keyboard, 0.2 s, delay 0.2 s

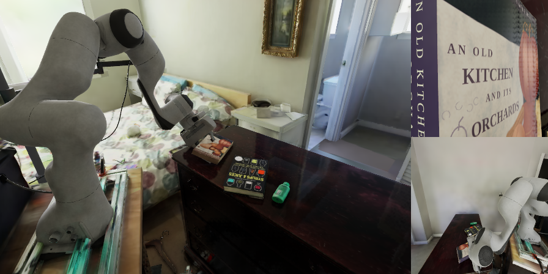R -18 514 934, 60 75 -30, 67 -67 -33, 67. Camera 557, -2 46 89, 100 5 0

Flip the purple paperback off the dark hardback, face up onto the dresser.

> a5 f1 w2 z2
